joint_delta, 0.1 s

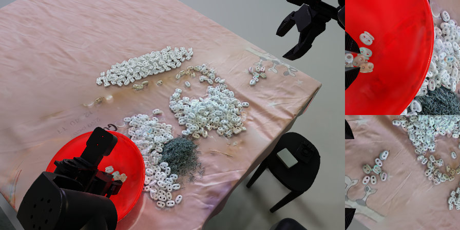R joints -17 -56 6 -117 15 75 84, 449 -394 116, 31 27 -91, 67 -74 1, 94. L joints -60 47 -63 -83 6 38 -68, 541 231 25, 8 -37 -93, -98 -20 0, 21. Camera 265 279 722, 37 -38 -85, -73 -69 -1

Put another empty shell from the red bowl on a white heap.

L494506502488501510492494
